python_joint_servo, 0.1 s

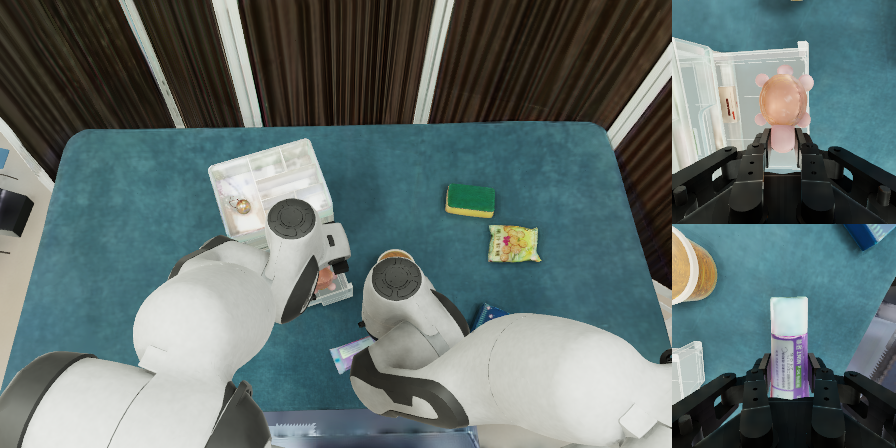R joints 22 -10 23 -164 8 155 58, 262 -5 108, 1 0 -100, -91 -41 -1, 32. L joints 1 -10 -17 -162 2 158 10, 377 153 126, 10 3 -99, -95 -29 -11, 22. Camera -15 56 1129, 46 3 -89, 2 -100 -2
right.servo_j([0.388, -0.176, 0.403, -2.860, 0.147, 2.702, 1.017])
right.gripper.move(0.032)
left.servo_j([0.012, -0.175, -0.298, -2.828, 0.029, 2.752, 0.173])
left.gripper.move(0.022)

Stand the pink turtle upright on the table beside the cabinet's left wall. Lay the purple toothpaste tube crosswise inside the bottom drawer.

right.servo_j([0.412, -0.243, 0.385, -2.883, 0.190, 2.652, 0.966])
right.gripper.move(0.000)
left.servo_j([0.015, -0.162, -0.298, -2.822, 0.031, 2.754, 0.171])
left.gripper.move(0.000)
